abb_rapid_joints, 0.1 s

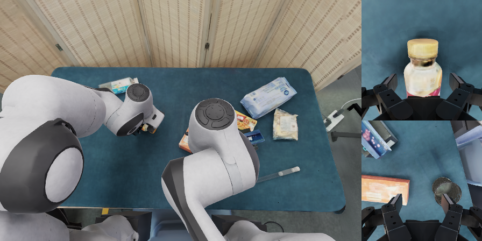R joints 15 -38 21 -161 16 124 87, 270 -63 229, 0 0 -100, -94 34 0, 64. L joints -4 16 -3 -145 32 161 34, 456 185 27, 7 15 -99, -89 46 1, 85. Camera 124 -16 867, 39 3 -92, 4 -100 -2
T_ROB_R: MoveAbsJ [14.5,-38.1,21.0,-161.1,15.5,123.6,87.1], vmax, fine, tool0;
T_ROB_R: g_MoveTo 63.7;
T_ROB_L: MoveAbsJ [-4.4,15.9,-3.3,-144.5,32.1,160.7,34.3], vmax, fine, tool0;
T_ROB_L: g_MoveTo 84.9;

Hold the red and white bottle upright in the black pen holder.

T_ROB_R: MoveAbsJ [14.5,-38.1,21.0,-161.1,15.5,123.7,87.1], vmax, fine, tool0;
T_ROB_L: MoveAbsJ [-4.4,15.8,-3.2,-144.7,32.0,160.7,34.3], vmax, fine, tool0;
